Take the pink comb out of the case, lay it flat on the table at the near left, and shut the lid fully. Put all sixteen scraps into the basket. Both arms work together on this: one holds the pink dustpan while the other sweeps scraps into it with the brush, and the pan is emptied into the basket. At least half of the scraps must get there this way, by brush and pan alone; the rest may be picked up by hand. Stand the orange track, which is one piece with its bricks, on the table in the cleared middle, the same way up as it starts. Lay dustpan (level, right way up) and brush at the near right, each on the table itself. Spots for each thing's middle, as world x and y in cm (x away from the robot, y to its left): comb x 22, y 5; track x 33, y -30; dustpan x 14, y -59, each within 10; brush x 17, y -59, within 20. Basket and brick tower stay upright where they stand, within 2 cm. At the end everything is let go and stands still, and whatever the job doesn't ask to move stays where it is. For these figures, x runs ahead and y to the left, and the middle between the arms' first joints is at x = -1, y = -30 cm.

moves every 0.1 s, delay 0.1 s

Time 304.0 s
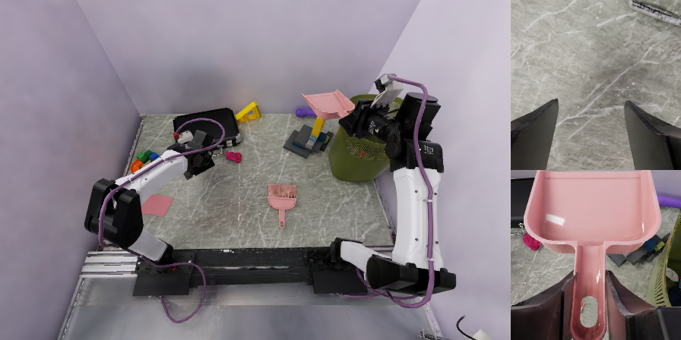C559 R566618369462531587593513536026 L443690366472581551583494555066

R468500489502490493490 L473498514497497498500
R476504483500496493490 L475502512496497498500
R481508477499501493490 L475504512494498498500
R479514471497503492490 L467502515494496497500
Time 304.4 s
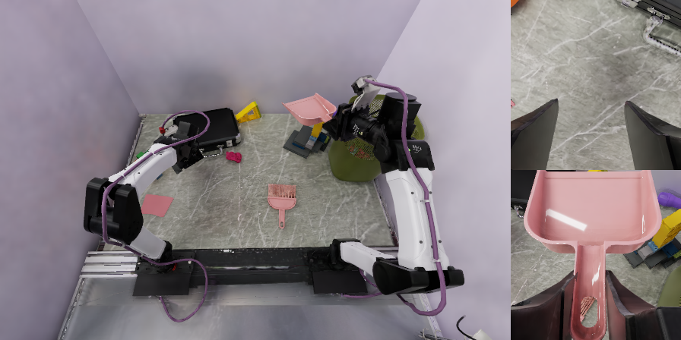C559 R554619365454534582588508546026 L432688371470583547579493562066

R483514475496503494490 L473502513495497498500
R492521476493508495490 L474502511495497498500
R496527476491513496490 L474503511495497497500
R495533471489516496490 L467502515494495497500
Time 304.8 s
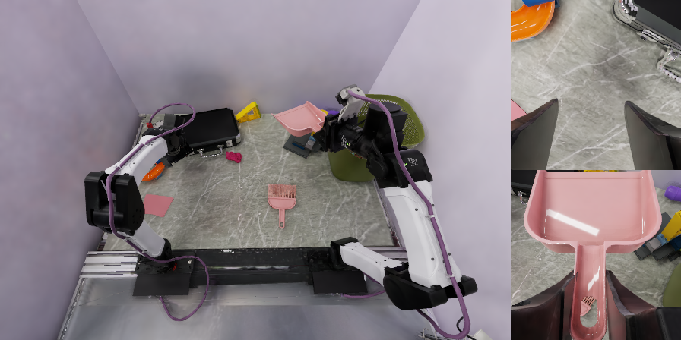C559 R547621357456539581588503547026 L421687375468585542574495567066

R496525474491513498490 L473503512496496497500
R503522476492517498490 L474503511495497497500
R506524477491519498490 L475503510494497497500
R504530471490521497490 L467502515494496497500
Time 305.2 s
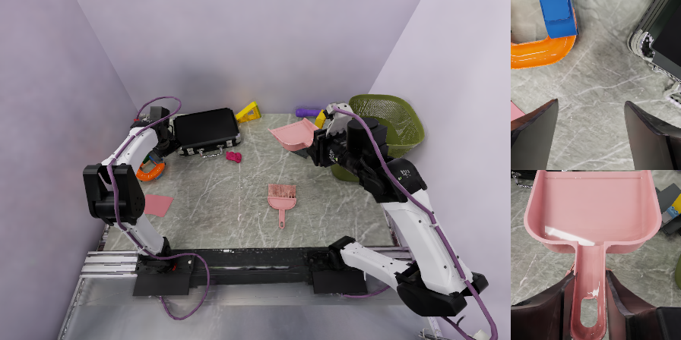C559 R542628348463547580592503540026 L410686380467587536568495573066

R504525477492517498490 L474503511495497498500
R509527477492520497490 L480505506495498498500
R511529476492523497490 L487505504495499497500
R509531472491523497490 L486503507496499497500
